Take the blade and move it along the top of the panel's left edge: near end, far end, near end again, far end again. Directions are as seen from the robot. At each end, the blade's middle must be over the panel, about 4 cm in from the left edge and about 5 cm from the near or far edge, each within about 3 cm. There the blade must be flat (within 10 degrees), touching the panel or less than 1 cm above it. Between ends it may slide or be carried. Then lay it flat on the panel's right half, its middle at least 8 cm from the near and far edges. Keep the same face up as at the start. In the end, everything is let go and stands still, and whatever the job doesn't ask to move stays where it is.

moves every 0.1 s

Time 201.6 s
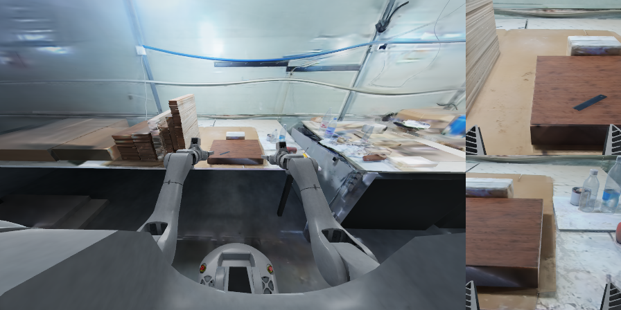C531 R568614436505543590600497497119e557592280 L451606444505539592600496497119e441591283 E500530

R501499496 L502500496499502500500 B500500499
R502499491 L503501492499504501500
R505499480 L507504481497508502485
R508499472 L512507473495512503485
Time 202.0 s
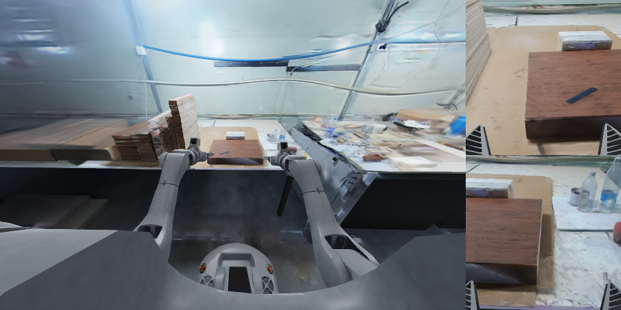C531 R569613432505542591600496497119e557593277 L453606441509541591600497491111e438591281 E500530

R511500461 L514508463494516504475
R513500454 L515509456493518505483
R515500446 L515512449492521506470
R516499441 L517513445491523506479
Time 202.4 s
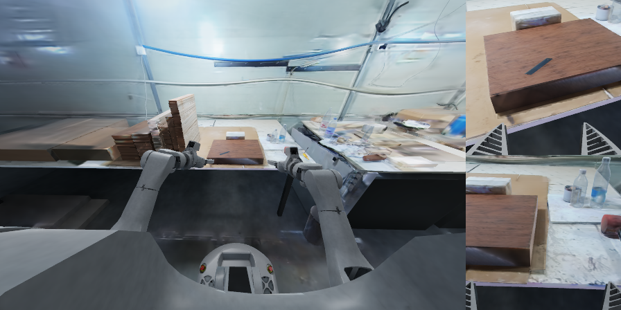C531 R574611415505542591600497496119e560599263 L462609425530550581594501465072e423588275 E500530

R516500437 L516513441490524507467
R516500436 L517513440490525508478
R516500436 L515512442491524508480
R515500438 L515511443491524507492
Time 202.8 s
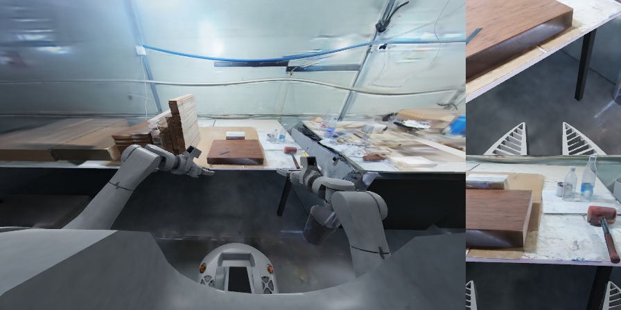C531 R582609387505542591600497496119e563601239 L473616398551565556573501431030e403575272 E500530

R513501443 L515509448492522506495
R512500447 L512507454494520506500
R509500456 L511505463495517505500
R507500464 L510503469495514504500
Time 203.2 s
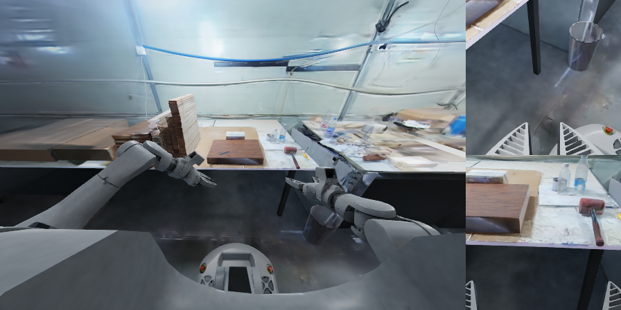C531 R586608368505542590600496496119e564598221 L480620379558574534552498415027e394564272 E500530

R505500475 L507500480497510502500
R503500484 L505499488499506501500
R501500492 L503500494499503500500
R501500497 L503499496e497493501
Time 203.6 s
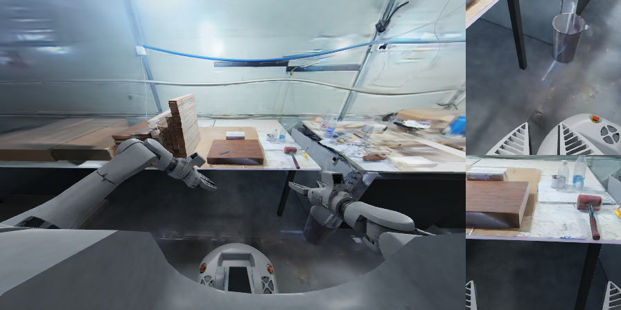C531 R587608363505543590600496497119e563596214 L482621374560575528545497411027e393560273 E500530

R500499500 L502499499e497494501
hold
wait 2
B505500500
B510500501
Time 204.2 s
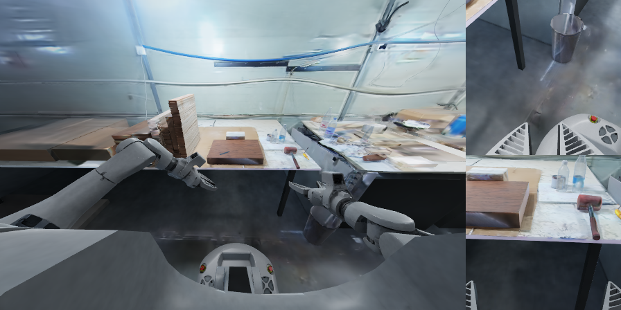C531 R587608363505543590600497497119e563596214 L482621374560575528545497411027e392559274 E500530

B515500501
B519500502
B520500502
B521500502
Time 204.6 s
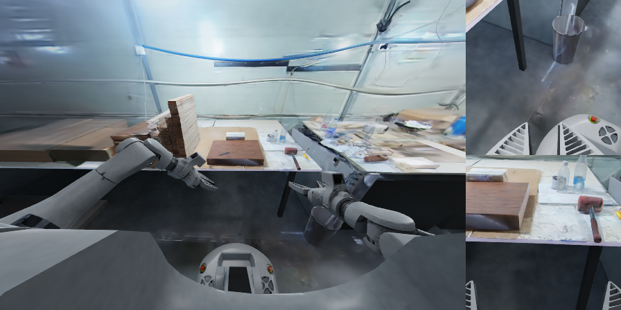C532 R583611366504543590600497498119e560598217 L477623377560575528546497411027e388562276 E500530

B521500502
B521500502
B521500502
B521500502
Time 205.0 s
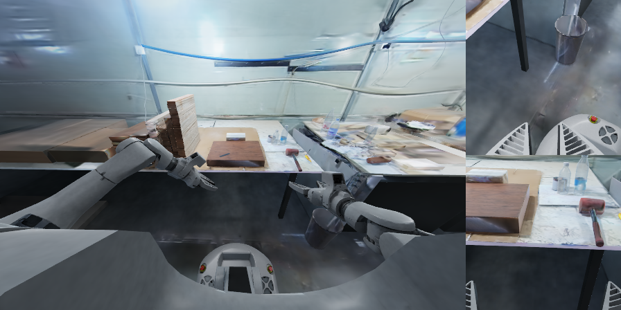C531 R587609367505543590600497496119e561596218 L481621379560575527544497410027e391560279 E500530

B521500503
B521500503
B521500503
B521500502
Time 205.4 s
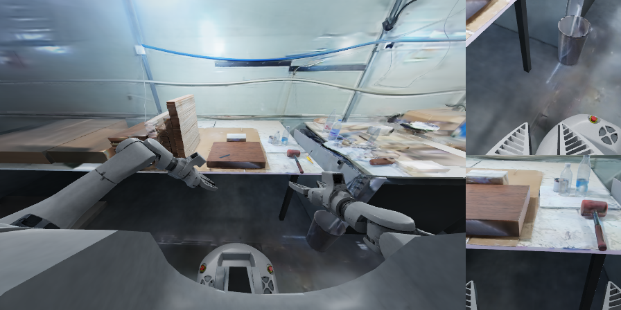C531 R586610367504543590600497497119e563598218 L481623378560575528545497411027e391561277 E500530

B522500502
B522500502
B522500502
B521500503
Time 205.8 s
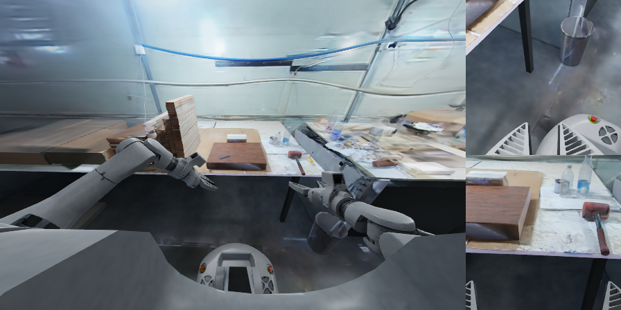C531 R586608367504543590600497497119e563596218 L481621378560575528546497411027e392559277 E500530

B521500503
B521500502
B521500502
B521500502
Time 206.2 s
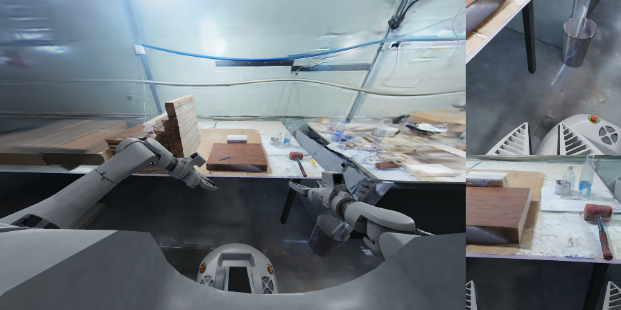C531 R580612367505543590600497496119e554599218 L475624380560575527544497410027e384563280 E500530

B521500503
B521500503
B521500502
B521500502
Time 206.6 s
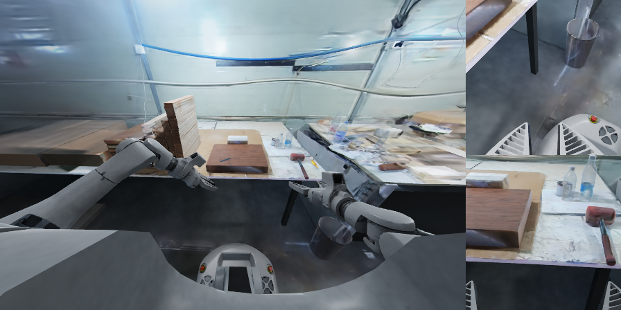C531 R588606367504543590600497497119e565593218 L483618378560575528545497411027e393557277 E500530

B522500502
B522500502
B522500503
B521501503
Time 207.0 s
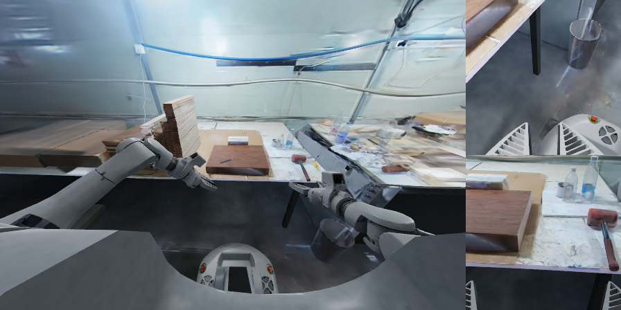C530 R587607366506543590600497495119e561594217 L482619378560575527544497410027e390558279 E500530

B521501503
B521501502
B521501502
B521501502
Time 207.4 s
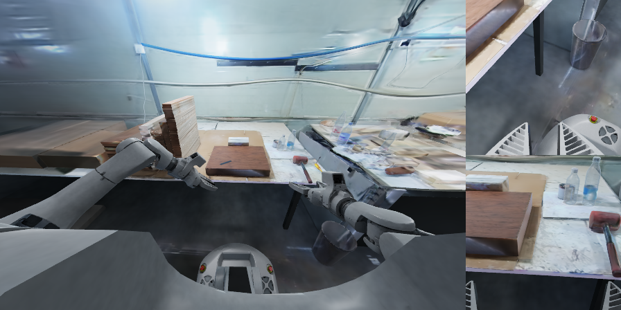C531 R588607368504543590600497497119e564595219 L483620379560575528545497411027e393559279 E500530

B521501502
B521501503
B521501503
B522502502
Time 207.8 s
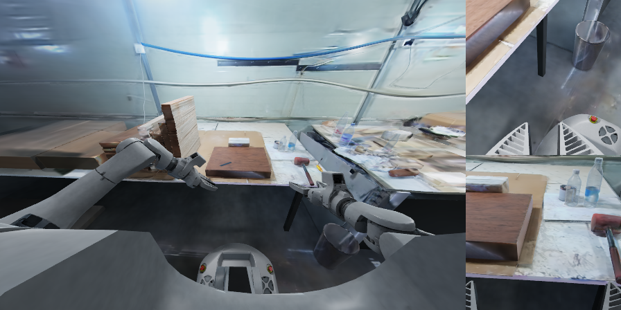C531 R584608366506543590600497495119e556596218 L479621380561575526543497410027e387559281 E500530

B522502502
B522502502
B522502503
B521501503
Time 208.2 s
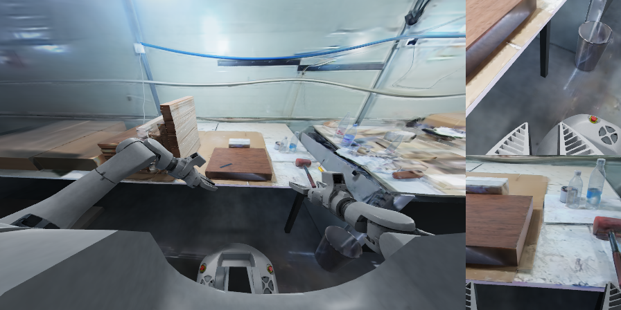C531 R585608370504543590600497497119e561596221 L480621381560575528545497411027e390559280 E500530

B521501503
B521501502
B521502502
B521502502
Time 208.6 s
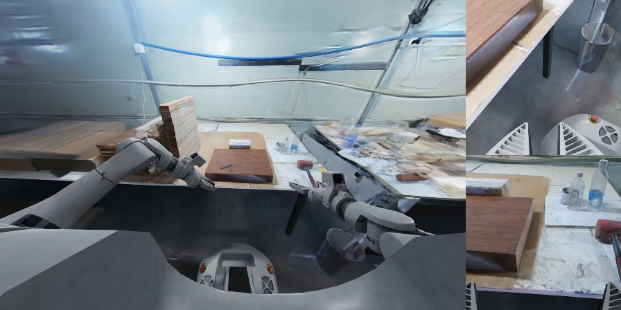C531 R585607368504543590600497497119e562595219 L480620379560575528545497411027e390559278 E500530

B521502503
B521502503
B521501502
B522501502
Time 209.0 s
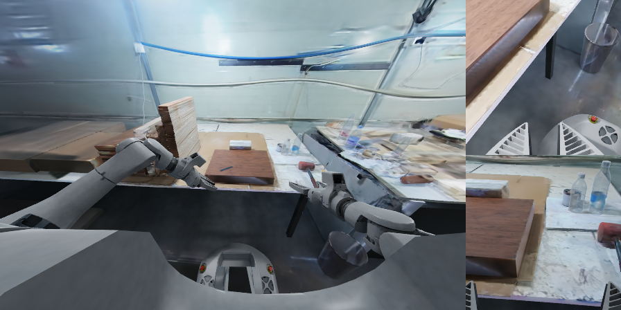C531 R588608366505543590600497496119e563595217 L482620378560575527545497411027e392559278 E500530

B522501502
B522501503
B522502503
B521502503
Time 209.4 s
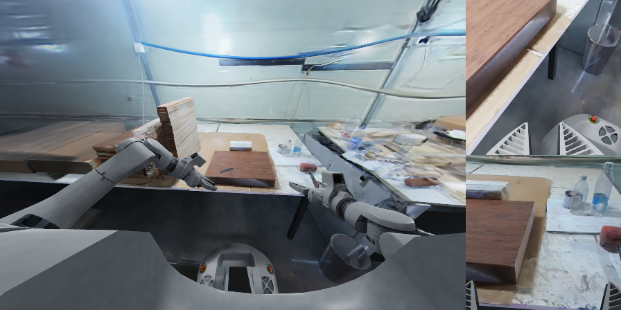C530 R586605366505543590600497496119e561593217 L480618378560575527545497411027e390556278 E500530

B521502502
B521502502
B521502502
B521501502
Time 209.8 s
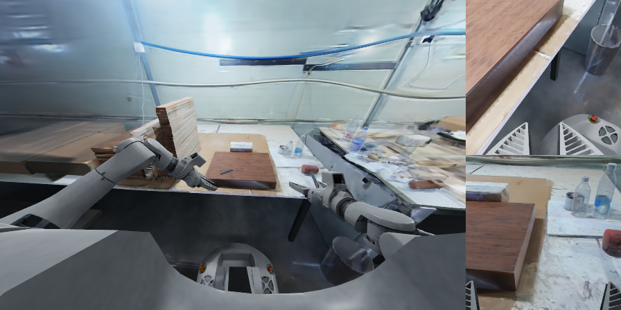C531 R585606366505543590600497496119e560594217 L480619378560575527545497411027e390557278 E500530

B521501502
B521501502
B522501503
B522502503
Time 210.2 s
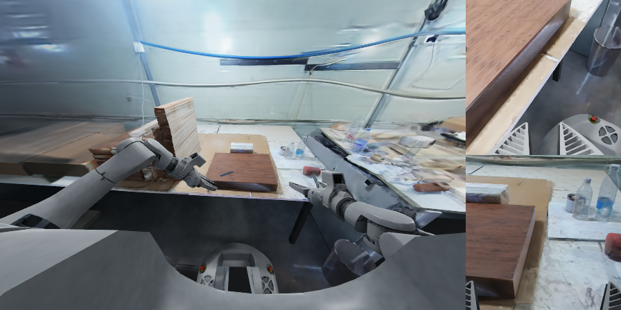C531 R586608366505543590600497496119e561596217 L481621378560575527545497411027e390559278 E500530

B522502503
B522502502
B521502502
B521501502
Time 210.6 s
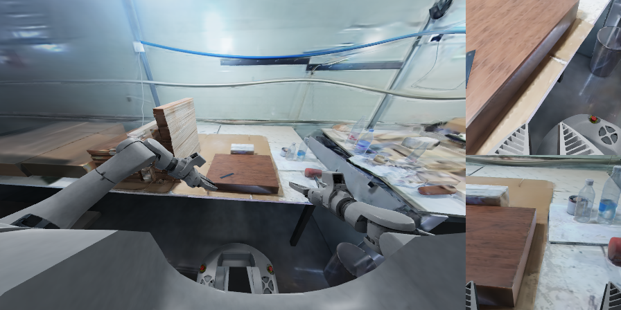C531 R582606369506543590600497495119e556594220 L477619382560575527544497410027e386557282 E500530

B521501502
B521501503
B521502503
B521502503
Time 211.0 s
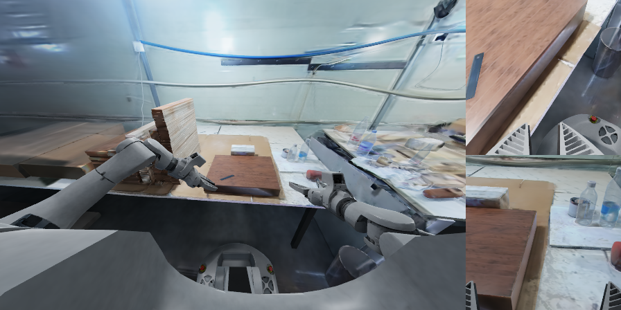C531 R583607367504543590600497497119e559595218 L477620379560575528545497411027e388559278 E500530

B521502502
B522502502
B522501502
B522501503
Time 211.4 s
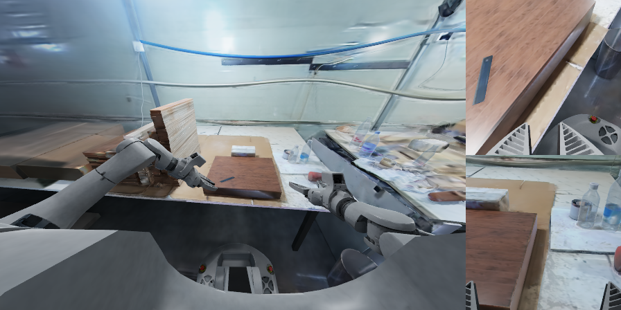C531 R587605368505543590600497496119e562592219 L482617380560575527545497411027e391556279 E500530

B522501503
B521501502
B521502502
B521502502
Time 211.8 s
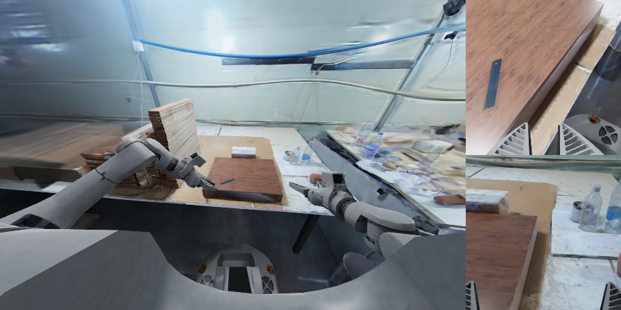C531 R587607365505543590600497497119e562594217 L481619377560575528545497411027e391558277 E500530

B521502503
B521502503
B521501503
B522501502
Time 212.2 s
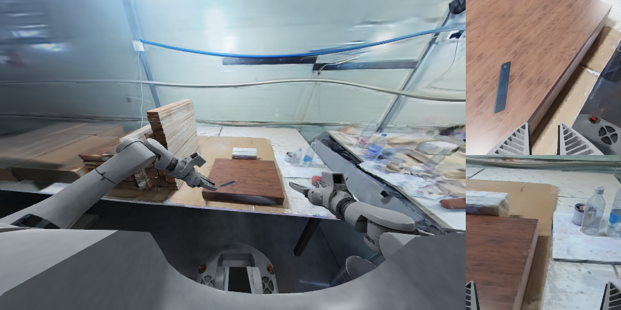C530 R584607371505543590600497496119e559595223 L479620384560575527544497410027e388559284 E500530

B522501502
B522501502
B522502502
B521502502
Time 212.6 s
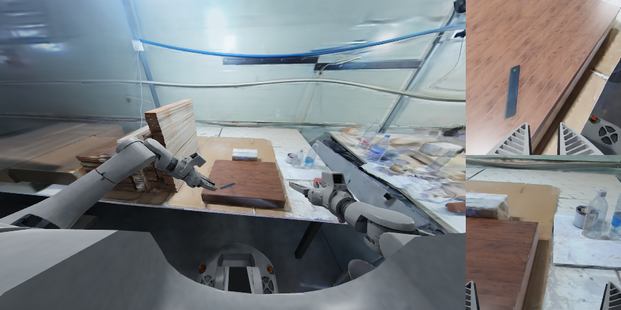C531 R589613368504543590600497497119e565601219 L484626380560575528545497411027e394565279 E500530

B521502503
B521502503
B521501503
B521501502
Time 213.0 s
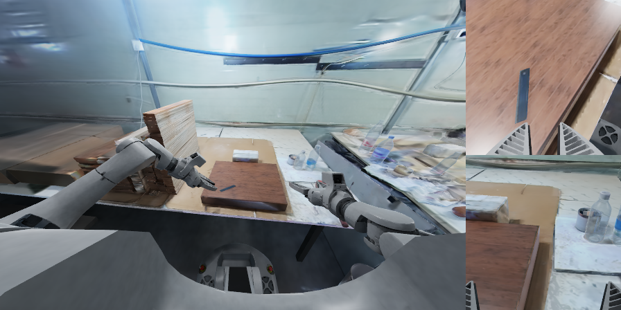C531 R586607367505543590600497496119e561594218 L481619379560575527545497411027e391558279 E500530

B521501502
B522502502
B522502502
B522502502
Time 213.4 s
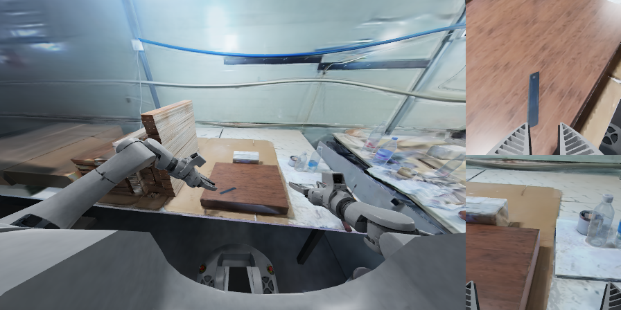C531 R585610366505543590600497496119e561598217 L480622377560575528545497411027e390561277 E500530

B517502502
B511501502
B507501501
hold
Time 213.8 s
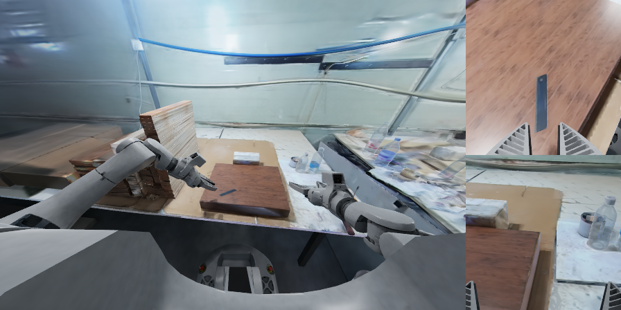C530 R582605366505543590600497496119e557593218 L477618379560575527545497411027e386556279 E500530

hold
hold
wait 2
L504500502
L508501504
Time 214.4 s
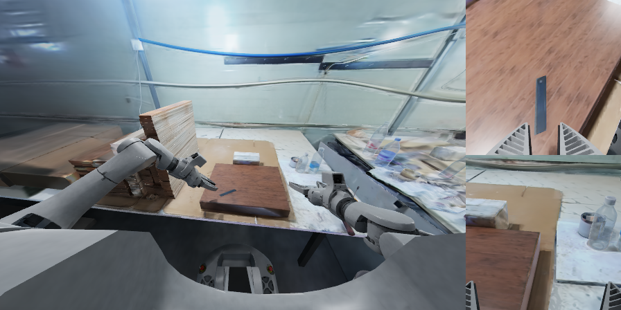C530 R582605366505543590600497496119e557593218 L478618379561575527544497410027e387557279 E500530

L512503508
L514505512
L517509514
L519512515
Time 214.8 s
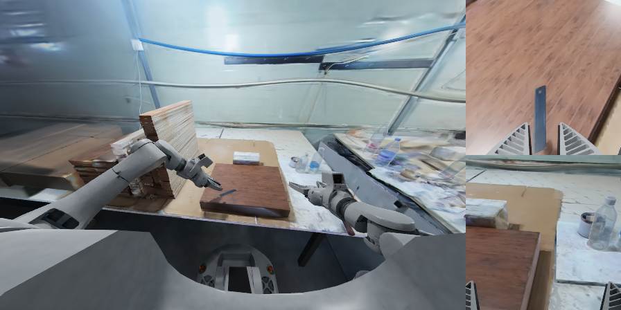C530 R582605366505543590600497496119e557593218 L485622382560575527544496410027e391559284 E500530

L519516515
L518519514501500500500
L516518512
L514517511
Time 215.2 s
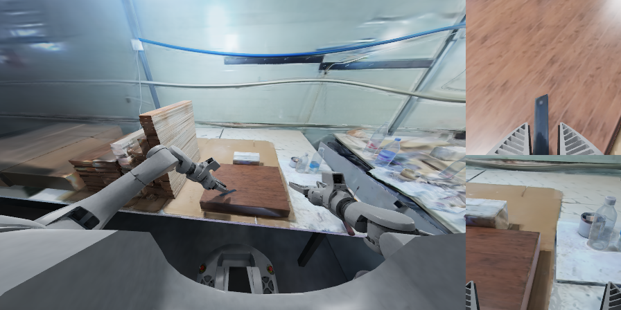C530 R582605366505543590600497496119e557593218 L492630386561575527544496410027e396563289 E500530

L509512509
L506508506
L502505504
L500504502
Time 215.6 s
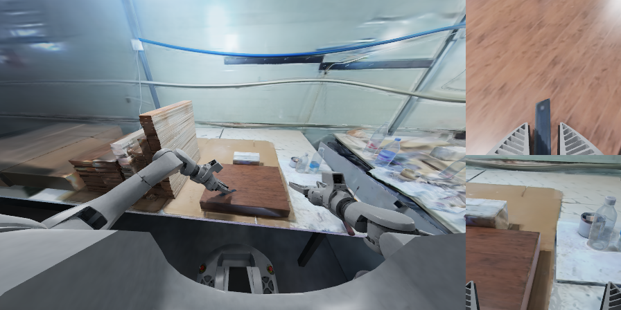C530 R582605366505543590600497496119e557593218 L494633388561575527544496410027e398565290 E500530

L499502502
L499502501
L499502501
L499501501
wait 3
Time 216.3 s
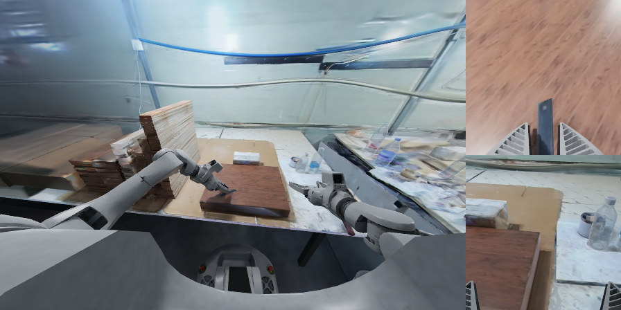C530 R582605366505543590600497496119e557593218 L494633388561575527544497410027e398565290 E500530

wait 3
L500501500500501501500
hold
L499499501
L499501500
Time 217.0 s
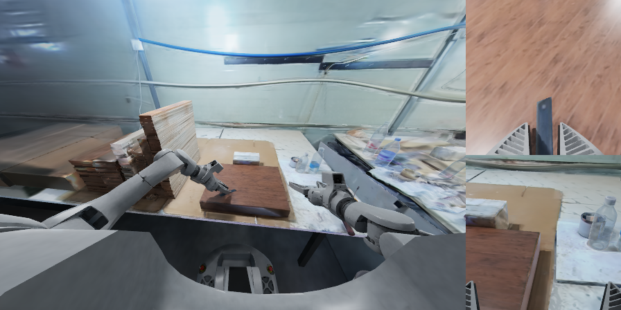C530 R582605366505543590600497496119e557593218 L494634388560575527544497410027e399565291 E500530

hold
L500502500
L500502500
L500502500
L500503499
L500503499
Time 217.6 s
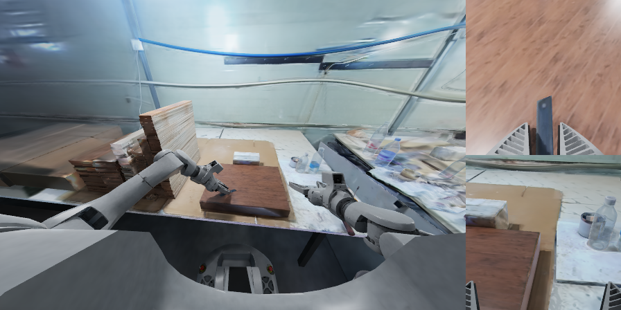C530 R582605366505543590600497496119e557593218 L494634388560575527543497410027e399565291 E500530

L500503500
L500502501
L500502500
L500503500
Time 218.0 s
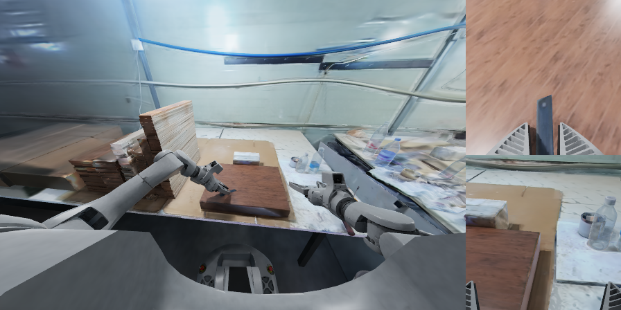C530 R582605366505543590600497496119e557593218 L494635388560575527543497410027e399565290 E500530

L500503500
L500503500
L500503499
L500503499
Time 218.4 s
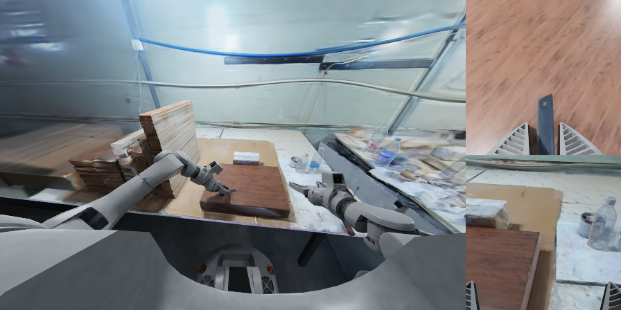C530 R582605366505543590600497496119e557593218 L494635388560575527543497410027e399565290 E500530

L500500500
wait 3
L500501500
L500502500
L500502500
L500503500
L500503500
L500503499
L499502499
L499502499
L500502499
L500502499
L500502499
L500502499
L500502499500500500495
L500502499500500500495
L500502499500500500495
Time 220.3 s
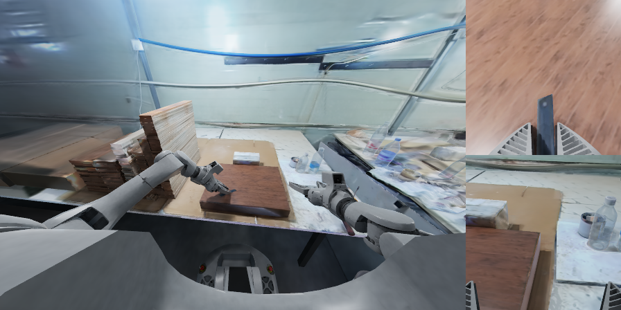C530 R582605366505543590600497496119e557593218 L494635388560575527543497410022e399565291 E500530

L499502499500500500495
L499501499500500500495
L499501500500500500495
L499501500500500500495
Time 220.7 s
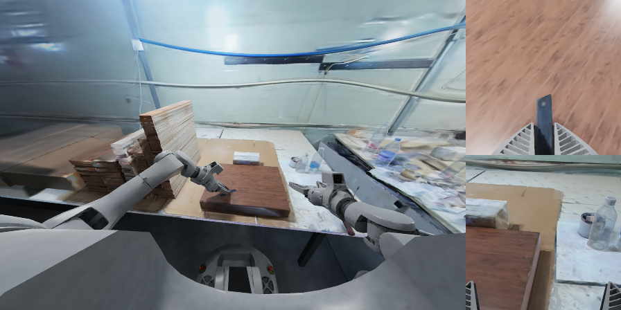C530 R582605366505543590600497496119e557593218 L494635388560575527543497410015e399565290 E500530

L499501500500500500495
L499501500500500500495
L500501500500500500495
L500501500500500500495
